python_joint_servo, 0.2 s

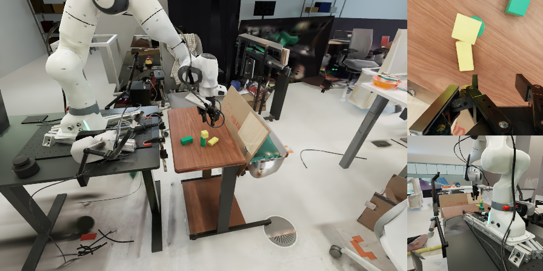R joints 5 31 -11 -116 12 149 -51, 603 -56 97, 3 1 -100, -60 80 0, 57. Camera 433 -955 668, 13 80 -58, 99 -15 1
arm.servo_j([0.088, 0.547, -0.185, -2.028, 0.204, 2.596, -0.886])
arm.gripper.move(0.057)

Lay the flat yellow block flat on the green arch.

arm.servo_j([0.058, 0.626, -0.183, -1.910, 0.179, 2.531, -0.941])
arm.gripper.move(0.058)
